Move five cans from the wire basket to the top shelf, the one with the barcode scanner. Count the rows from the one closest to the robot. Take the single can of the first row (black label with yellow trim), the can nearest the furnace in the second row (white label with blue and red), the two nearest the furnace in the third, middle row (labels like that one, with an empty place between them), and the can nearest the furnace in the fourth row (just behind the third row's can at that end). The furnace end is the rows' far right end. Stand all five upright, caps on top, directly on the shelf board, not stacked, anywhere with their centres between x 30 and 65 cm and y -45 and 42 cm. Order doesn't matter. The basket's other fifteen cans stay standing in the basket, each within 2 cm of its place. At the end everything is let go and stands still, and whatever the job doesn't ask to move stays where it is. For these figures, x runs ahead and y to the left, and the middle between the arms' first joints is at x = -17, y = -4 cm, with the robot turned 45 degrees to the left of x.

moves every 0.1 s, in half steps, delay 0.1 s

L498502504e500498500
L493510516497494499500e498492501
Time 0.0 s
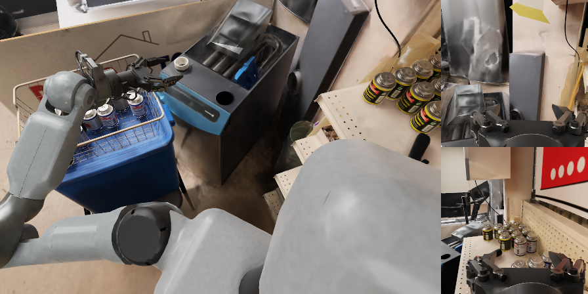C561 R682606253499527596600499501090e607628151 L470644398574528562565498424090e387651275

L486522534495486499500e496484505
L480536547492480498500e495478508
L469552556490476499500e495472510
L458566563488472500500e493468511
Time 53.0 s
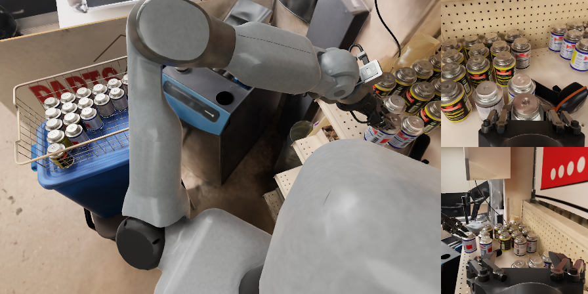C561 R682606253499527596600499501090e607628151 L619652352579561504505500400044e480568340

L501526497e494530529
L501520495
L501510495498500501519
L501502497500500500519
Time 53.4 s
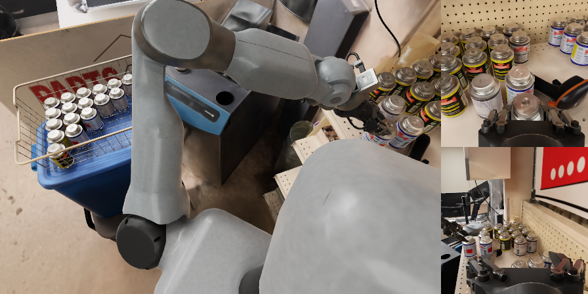C561 R682606253499527596600499501090e607628151 L619656352579561504505500400045e480571343

L501500497500500500517
L496506498499500503506
L496508498
L498506497
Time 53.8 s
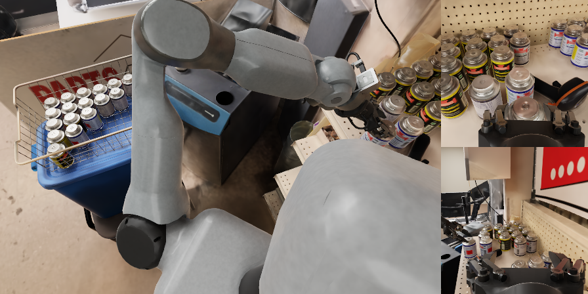C561 R682606253499527596600499501090e607628151 L619655352579561504505500400062e480571343

L499504498
L486480497
L475456497
L465424500e442484489
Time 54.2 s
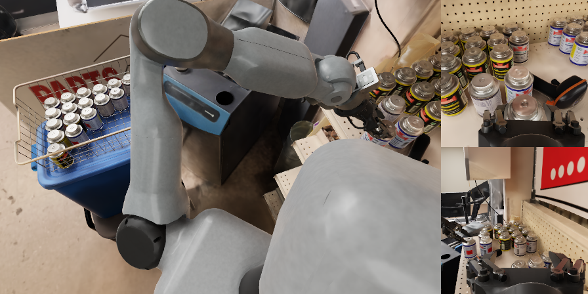C561 R682606253499527596600499501090e607628151 L616651352579562504505500400062e477570342

L458416497e436480483
L476444498
L493480497
L498504497
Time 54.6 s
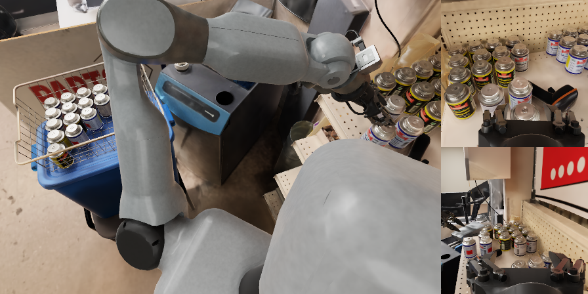C561 R682606253499527596600499501090e607628151 L612640352579561504505500400062e469567339

L498504497
L499504498
L497504499
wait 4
L499502505e498500501
L489506521500496500500e495500499
L479512546500490500500e489498497
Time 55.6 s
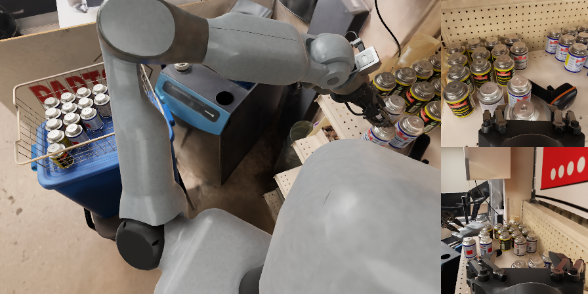C561 R682606253499527596600499501090e607628151 L610641353578562504506500400062e468567339

L464518568499486503500e482496494
L449524589499482503500e480494494
L433526610499476503500e473494490
L417530625498472504500e469494488
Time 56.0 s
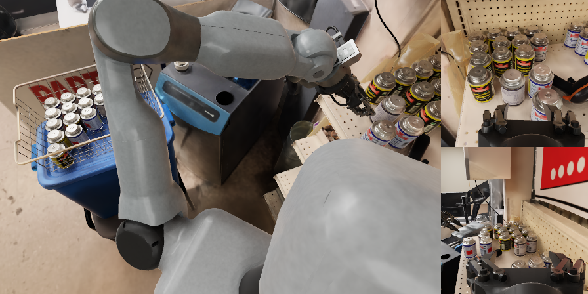C561 R682606253499527596600499501090e607628151 L601647369576564513518499402062e465566338

L400534635498468504500e467492487
L380534645499464503500e463492485
L357538647499462503500e457494484
L337540648497460502500e456494482
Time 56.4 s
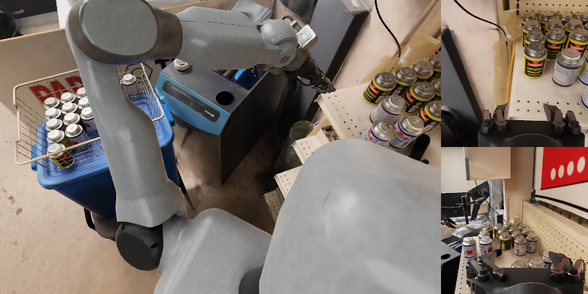C561 R682606253499527596600499501090e607628151 L577654397569566529540499409062e458565335

L314542645497456502500e455496483
L294540639497454502500e453496480
L277542626497454502500e453498480
L262544609498452501500e452500478
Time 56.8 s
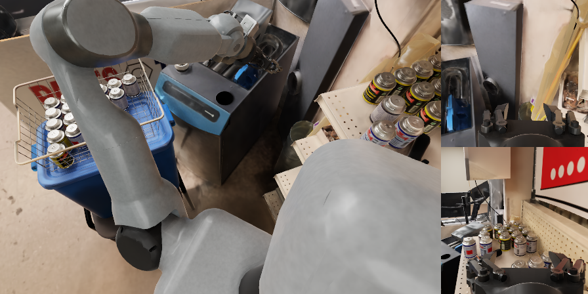C561 R682606253499527596600499501090e607628151 L537664424556568547566496425062e449564331

L250548588498450501500e449502477
L241552566497452502500e449504477
L233554542494452501500e452506478
L233552521497452502500e452508478
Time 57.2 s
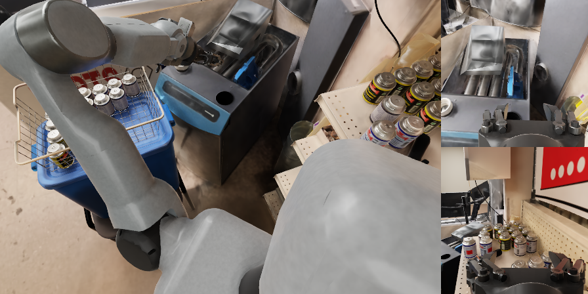C561 R682606253499527596600499501090e607628151 L486674438537570561588495452062e439565327

L232554498497452502500e453510477
L243558473494454501500e454512479
L252558453495456503500e457514479
L262558436495458503500e458514481
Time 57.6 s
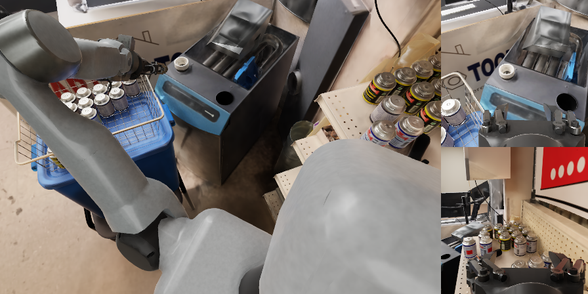C561 R682606253499527596600499501090e607628151 L434686434515573567598495482062e430567323

L280558418495460503500e461516482
L298554409494462506500e464516482
L319552401493466504500e466516483
L338546399493470504500e468516486
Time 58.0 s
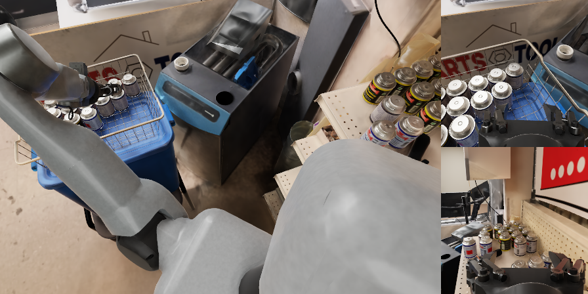C561 R682606253499527596600499501090e607628151 L393698416496576565600498509062e423570319

L355542399493472504500e471516487
L377536404496476505500e476514487
L397532410496478505500e479514489
L417526421495482503500e483510491
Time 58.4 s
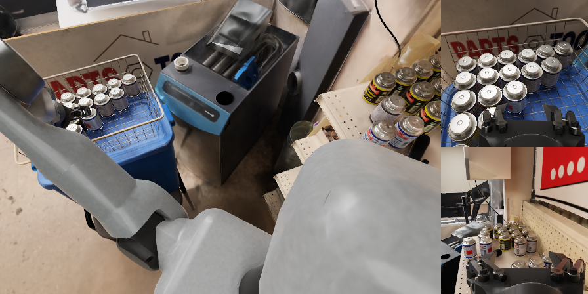C561 R682606253499527596600499501090e607628151 L368706396483579559596501526062e418573317

L438520437497486502500e487508494
L454512455497490502500e490508495
L476506475e493504497
L489502493e497502499
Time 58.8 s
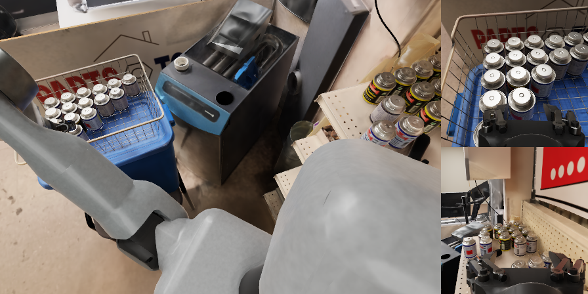C561 R682606253499527596600499501090e607628151 L358709386478580556594503533062e415575316

hold
hold
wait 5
L495520515
L490542527
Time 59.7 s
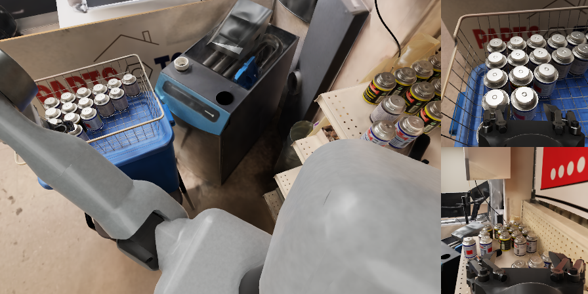C561 R682606253499527596600499501090e607628151 L357710387477580556594503533062e414577317

L490552534
L487548533e464548503
L490528522e474532495
L494522520
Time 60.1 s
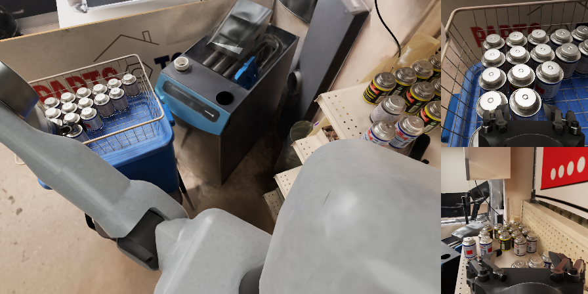C561 R682606253499527596600499501090e607628151 L356720392478580556594503533062e409585319

L492522521
L496528516
L495516510
L496512509
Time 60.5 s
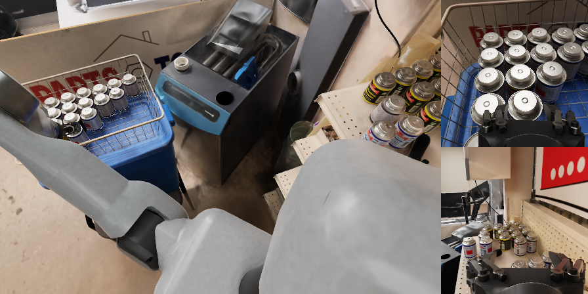C561 R682606253499527596600499501090e607628151 L354724395478580556594503533062e406590319

L496512509
L498514508
L497512507
L497512507
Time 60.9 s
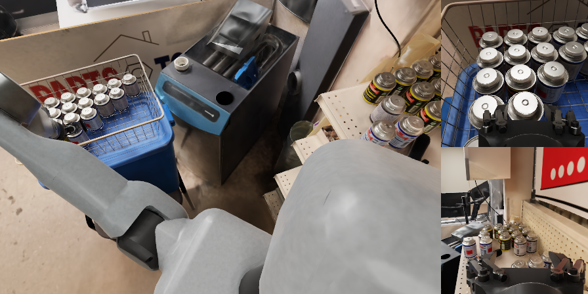C561 R682606253499527596600499501090e607628151 L354726396478580556594503533062e405592320

L497512507
L499512505
L499506503500500500460
L501502502500500500460
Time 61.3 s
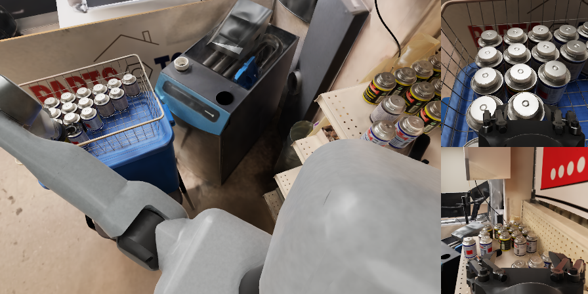C561 R682606253499527596600499501090e607628151 L353728397478580556594503533052e404594320

L498500501500500500460
L500500500500500500460
L500500500500500500460
L500500500500500500460
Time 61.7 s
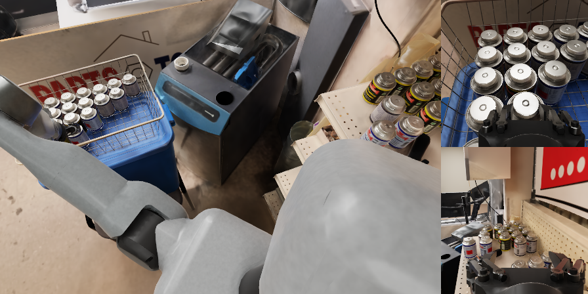C561 R682606253499527596600499501090e607628151 L353728397478580556594503533045e404594320

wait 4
L501480502
L500462504
L500432512
L502416515
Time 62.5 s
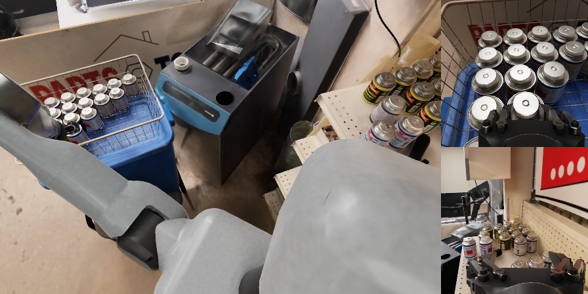C561 R682606253499527596600499501090e607628151 L354723397478580555594503533045e406589319

L506406517
L509408515
L514406515507502500490
L515408514511504503490e519448458
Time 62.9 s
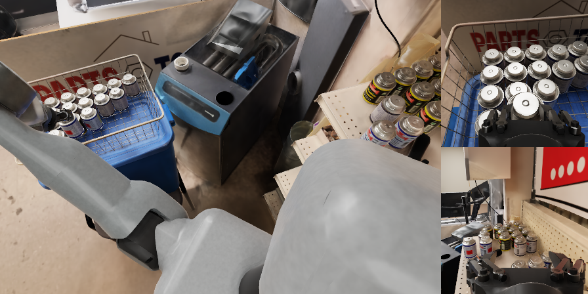C561 R682606253499527596600499501090e607628151 L356705400478579557595503532045e412579315

L522410513514506503490e518450452
L529410513516506500490
L535414512516506500490
L538418509515506502490
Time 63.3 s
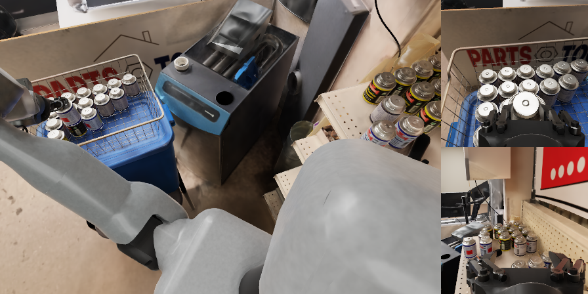C561 R682606253499527596600499501090e607628151 L361689401480574564596501529045e416570308

L526450508510504501490
L510480505
L502496503
L499494503
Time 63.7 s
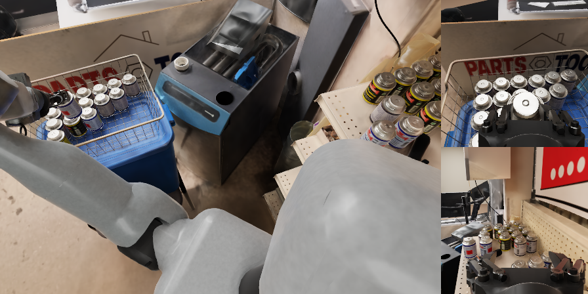C561 R682606253499527596600499501090e607628151 L365683402481571567596501527045e418565305

L499494503
L500494504
L499494503
L499494503
L499494503
L499496503
hold
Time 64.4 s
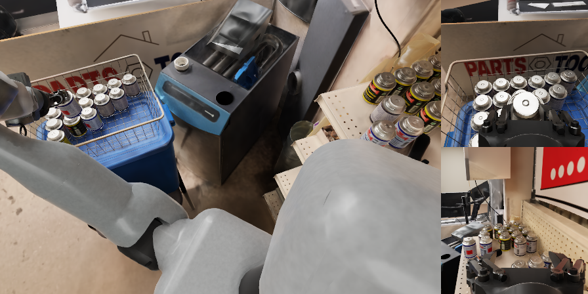C561 R682606253499527596600499501090e607628151 L365682402481571568596500527045e418565304

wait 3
L503496505e500500500
L512490516501502502490e504498502
L526482531503506501490e509494506
L545474548504510502490e515492510
L561464562502512503490e519490512
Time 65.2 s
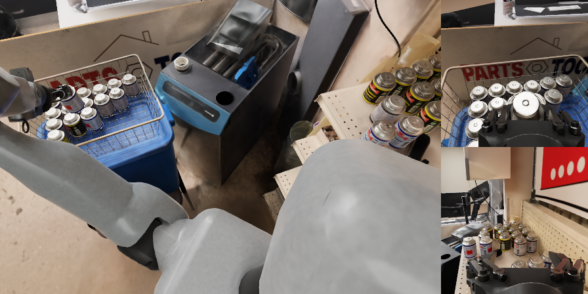C561 R682606253499527596600499501090e607628151 L369679408482569570597501524045e420564305

L581456575503514505490e524486513
L597450584505518504490e528486516
L619446589505522504490e533486520
L638444592503522505490e537484522
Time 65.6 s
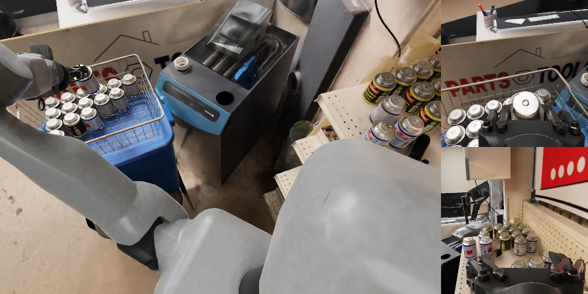C561 R682606253499527596600499501090e607628151 L388668425489566574599503512045e426562308

L659442593503526505490e540484523
L682444589503528505490e543486525
L700448580504530507490e547486528
L721452568503532505490e551488530
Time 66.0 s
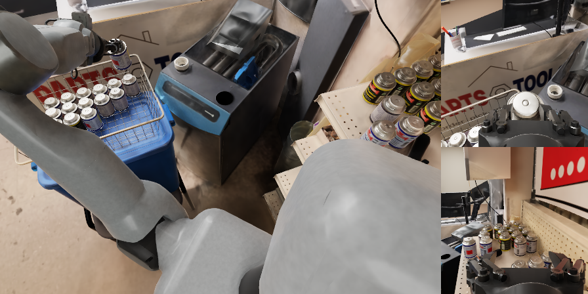C561 R682606253499527596600499501090e607628151 L423656443500564577600507493045e434559313

L736460551500536504490e552490532
L751468536500536504490e555494532
L758474517500536504490e556496534
L767484493498538504490e557500533
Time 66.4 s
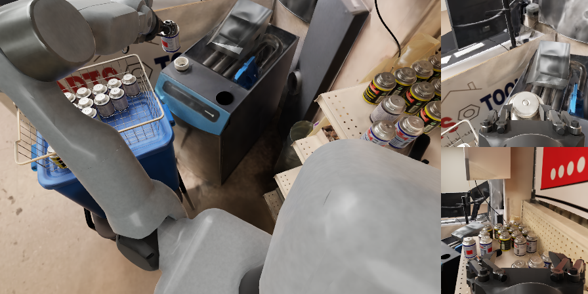C561 R682606253499527596600499501090e607628151 L473649451517564575595511469045e445557319

L765490471498540504490e557502533
L763496448497540502490e557504533
L755502427495540503490e556508534
L745506410494538501490e555512532
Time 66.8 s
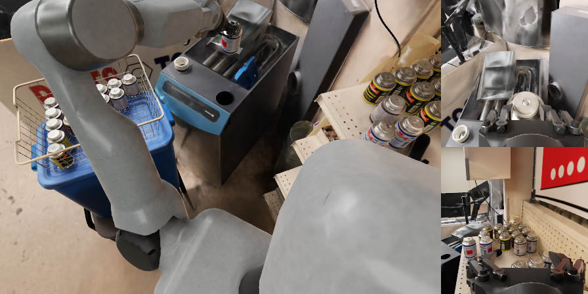C561 R682606253499527596600499501090e607628151 L526648441535566566582512444045e457558325

L733506394494538501490e554514531
L716506381493536500490e553514529
L696506372493534500490e549516527
L676504366492534498490e545518524
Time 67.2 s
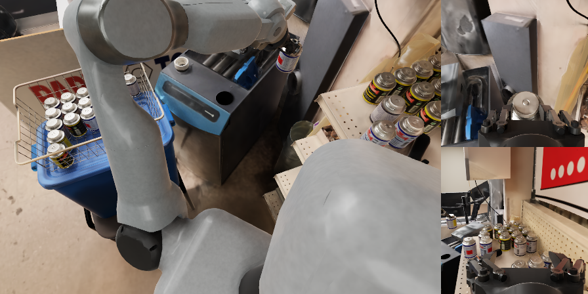C561 R682606253499527596600499501090e607628151 L570649418550569552565509425045e468560331

L655502366493532497490e541518522
L633498373493528497490e538518521
L613498378495524499490e535518519
L593494390495520499490e530516515
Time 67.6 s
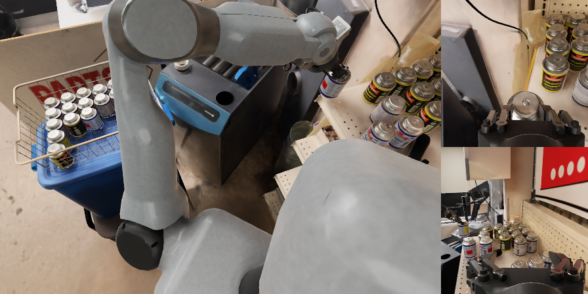C561 R682606253499527596600499501090e607628151 L599649391560570538549505413045e476563335

L573494404493518497490e524514513
L555492425495514496490e518512510
L534494449497510499490e512510509
L519498470498506501490e508506505
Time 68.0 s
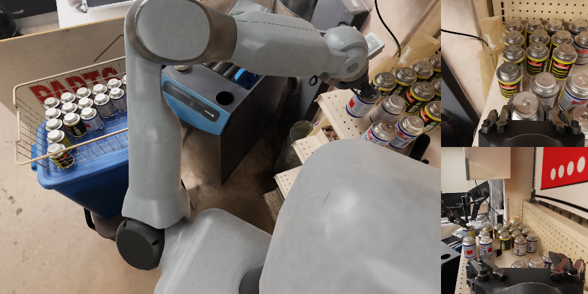C561 R682606253499527596600499501090e607628151 L611648375565571528539501408045e480565337

L506498491e502504503
L499498503
L496500505
L496500505
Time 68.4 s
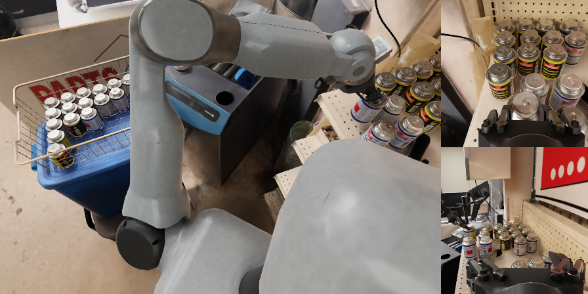C561 R682606253499527596600499501090e607628151 L612648373565571528538501408045e481566337

L496498505
L498498504
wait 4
L501516495
L504532488
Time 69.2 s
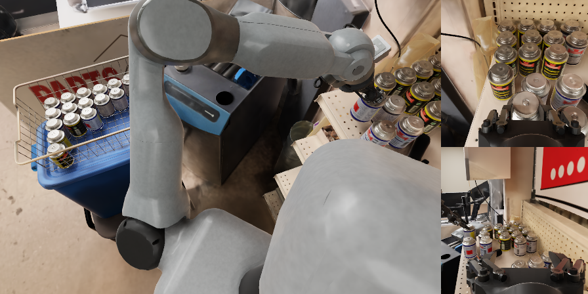C561 R682606253499527596600499501090e607628151 L612648374565570528539501408045e481567338

L502538485
L500534488e501520521
L500526496e496522521
L501520495
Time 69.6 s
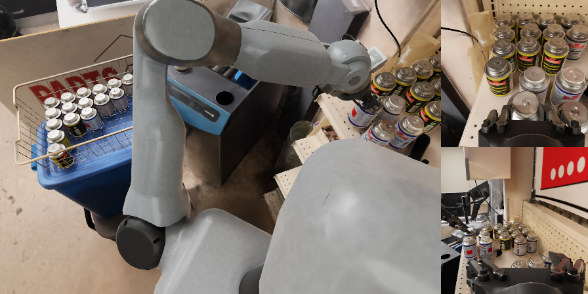C561 R682606253499527596600499501090e607628151 L612654373565571528539501408045e482569340

L501512495499502498519
L501504497500500500519
L501502497500500500517
L499506494498502501505
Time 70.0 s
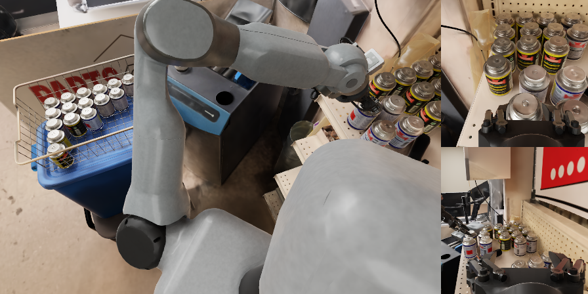C561 R682606253499527596600499501090e607628151 L613655372566570528539501408062e481570342

L497508495
L496508498
L496508498
L486482492
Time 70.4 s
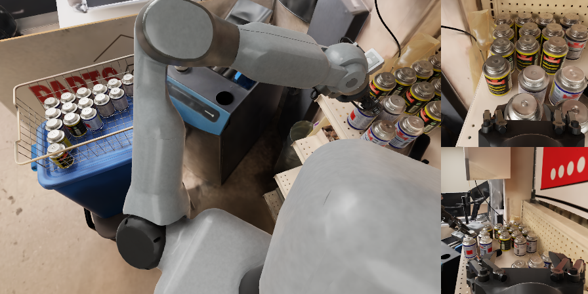C561 R682606253499527596600499501090e607628151 L613655372566570528538500408062e480569341

L477456488
L468422486
L464412482
L478442487
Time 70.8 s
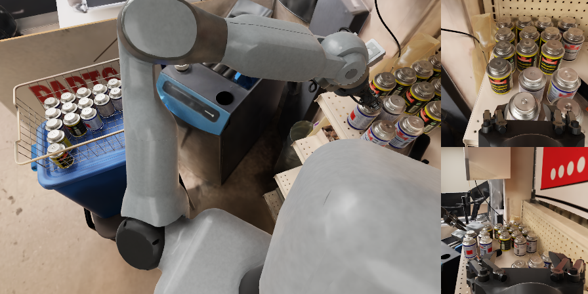C561 R682606253499527596600499501090e607628151 L606643370565571527538500408062e475566338

L495478496
L498502497
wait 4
L498502504e502498499
L490508518501496502500e499498498
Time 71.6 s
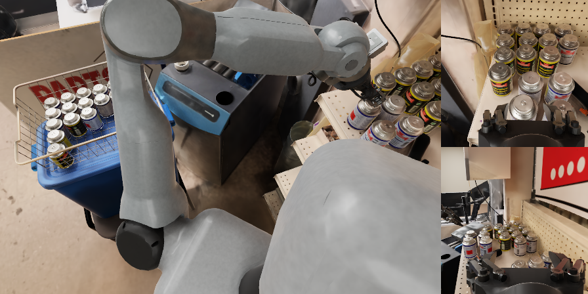C561 R682606253499527596600499501090e607628151 L605641369566571527538500408062e472564336

L476514538499492503500e495498499
L461520556497488502500e489498497
L446526577497484502500e482498497
L429532592498480504500e479498496
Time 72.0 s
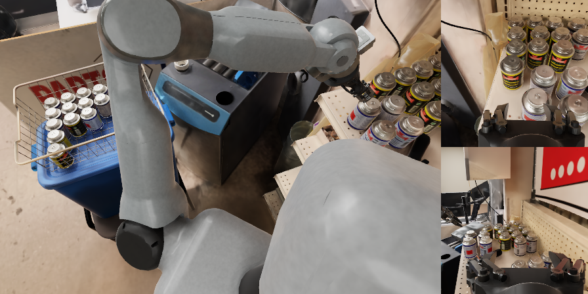C561 R682606253499527596600499501090e607628151 L598645379562573530545499411062e470564336

L412538602498478504500e476496496
L395540613495474503500e473496493
L378546618496472505500e471498494
L358548621496468505500e468498494
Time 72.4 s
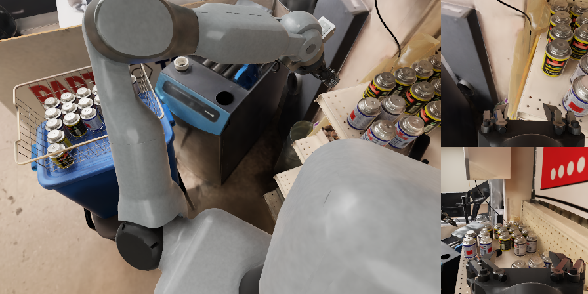C561 R682606253499527596600499501090e607628151 L578654400554576537559498419062e465563335

L338552619493466504500e465498493
L320552616493466504500e464500491
L302552610493464504500e463500492
L286552599493462504500e462500491
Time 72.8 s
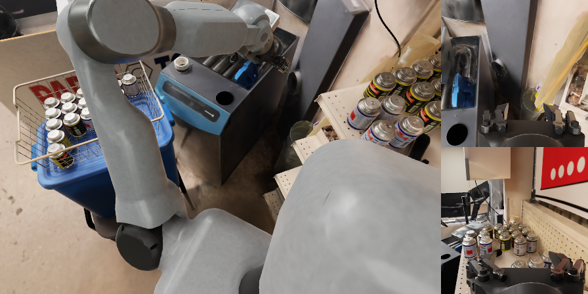C561 R682606253499527596600499501090e607628151 L543666422542579544576496436062e458563334

L273554584495460503500e459502490
L259554566495460503500e459502490
L251554545492460502500e459504490
L244552529492460502500e459506490
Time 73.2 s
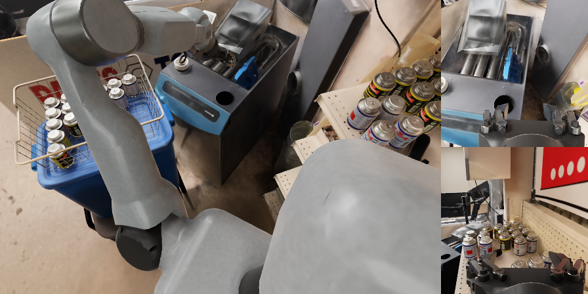C561 R682606253499527596600499501090e607628151 L496677435528583549591494459062e450564332

L242552506493460504500e459506490
L243550485493460504500e461508489
L248548463493462504500e461508489
L256544444493462504500e461510489
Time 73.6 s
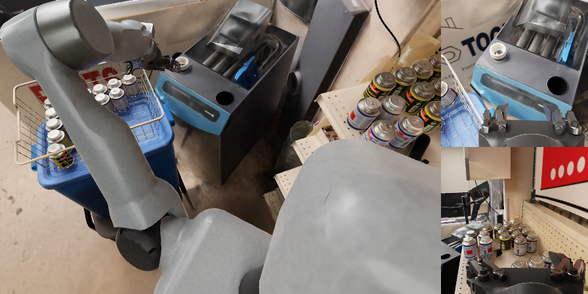C561 R682606253499527596600499501090e607628151 L445688432513586550599494485062e442566330

L268540425491464505500e462510488
L280536411491466505500e465510488
L295532400493468504500e466512490
L310528391493470504500e468512489
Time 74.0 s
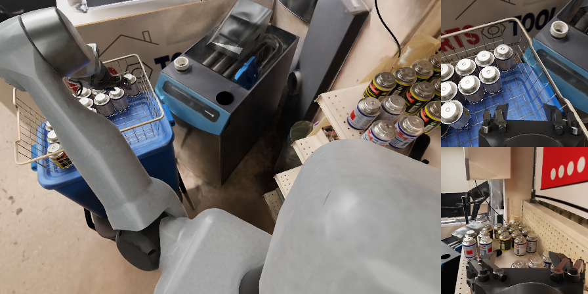C561 R682606253499527596600499501090e607628151 L401697415499589545599496509062e434568327

L327524385491472505500e469512491
L346518385491474505500e472512492
L366514387493476504500e474512492
L383510391493478504500e477510493
